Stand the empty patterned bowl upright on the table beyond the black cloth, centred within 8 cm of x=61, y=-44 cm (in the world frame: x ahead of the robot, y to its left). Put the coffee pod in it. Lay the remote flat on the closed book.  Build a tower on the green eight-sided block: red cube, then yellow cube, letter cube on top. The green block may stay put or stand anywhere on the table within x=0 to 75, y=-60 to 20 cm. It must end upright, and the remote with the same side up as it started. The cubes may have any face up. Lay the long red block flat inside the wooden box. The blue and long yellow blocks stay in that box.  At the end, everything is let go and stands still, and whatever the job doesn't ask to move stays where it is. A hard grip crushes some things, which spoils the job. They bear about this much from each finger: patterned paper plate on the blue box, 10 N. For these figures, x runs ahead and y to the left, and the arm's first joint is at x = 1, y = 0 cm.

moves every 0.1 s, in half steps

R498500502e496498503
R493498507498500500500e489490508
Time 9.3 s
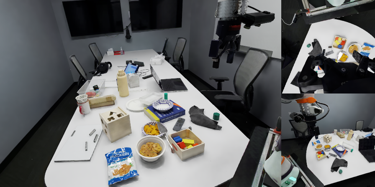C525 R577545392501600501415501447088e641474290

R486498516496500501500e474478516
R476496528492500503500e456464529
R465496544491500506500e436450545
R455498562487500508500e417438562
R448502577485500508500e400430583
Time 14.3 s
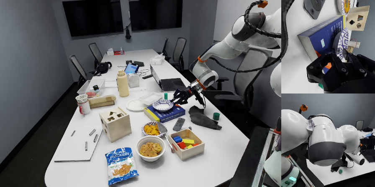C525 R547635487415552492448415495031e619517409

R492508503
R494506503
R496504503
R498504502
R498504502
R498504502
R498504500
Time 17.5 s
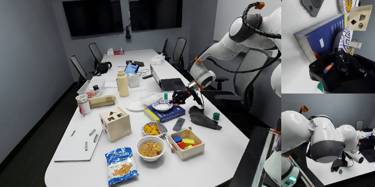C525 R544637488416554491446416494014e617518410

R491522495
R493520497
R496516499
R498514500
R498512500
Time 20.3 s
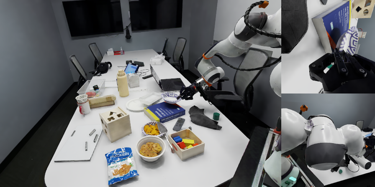C525 R562634500418558505442418501014e622516409

R587502537492510489500
R587506537490510489500
R585510537491508491500
R585518537491508491500
R585522537491508491500
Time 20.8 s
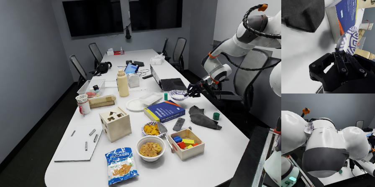C525 R579635509422562512439421506014e625518409

R585526537491508491500
R574538533491508491500
R559544527491508491500
R546548521491506493500
R535546517491506493500
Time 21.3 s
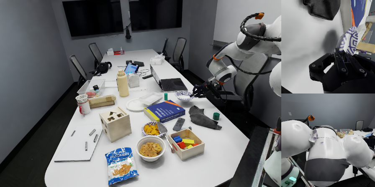C525 R591641515425564517437424512014e628525410

R531538513491504493500
R522526509491502493500
R515522506493502493500
R511522502493502493500
R508524501493502493500
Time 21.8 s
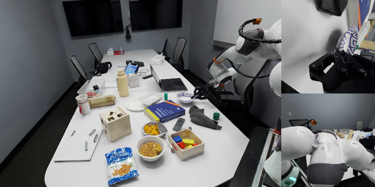C525 R594645516426565518437424514014e628530410

R510526500492504491500
R511528502492504491500
R509528503492504491500
R507524503492504491500
R507518503492502491500
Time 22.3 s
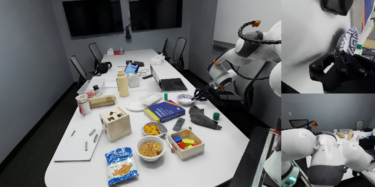C525 R594649516427566519436424515014e628532411

R505512503495502493500
R505508503495500493500
R504506501495500493500
R504506501495500493500
R504508499495500493500
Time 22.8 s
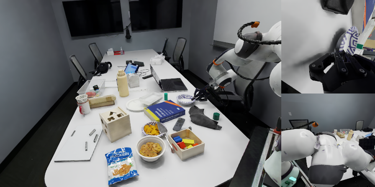C525 R595649517428567519435426516014e628533411

R504506499495500495500
R502504500
hold
hold
hold
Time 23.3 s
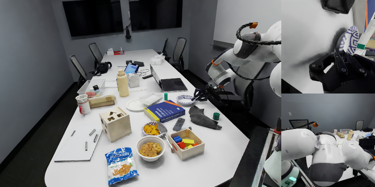C525 R595650517429569518434427518014e626533411

hold
hold
hold
hold
R500498498500500500516
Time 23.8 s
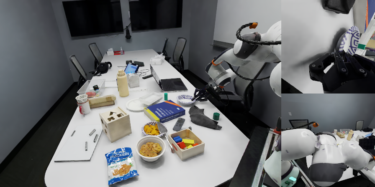C525 R595650517430569518434427518016e626534411

R500498498500500500516
R500498498500500500514
hold
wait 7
R517486493
R533470489
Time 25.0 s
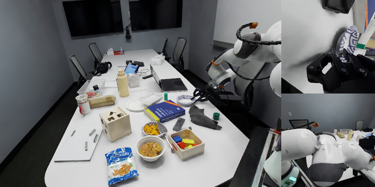C525 R596650517430569518434427518031e627533411

R545450480
R553432475
R512432460501490496500
R467438447502482489500
R440452441504478487500
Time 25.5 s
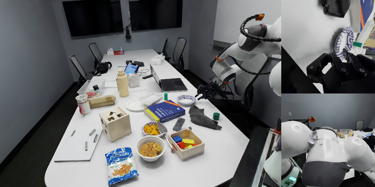C525 R601643514431570517432429517031e629524409

R419462440503476483527
R415470441505478481527
R415474441507478479525
R442476453508482485515
R445474450508482485505
